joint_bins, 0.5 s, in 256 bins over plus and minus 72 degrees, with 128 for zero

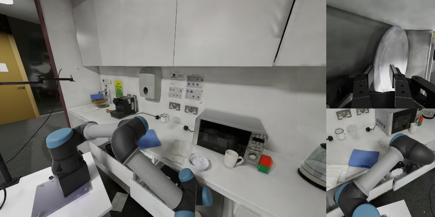R joints -257 -15 52 -73 -84 -265, 536 294 -170, -80 -7 -59, -59 -5 81, 27. Camera 774 -135 585, -51 80 -31, 84 55 3

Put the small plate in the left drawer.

128 128 127 128 129 128 0
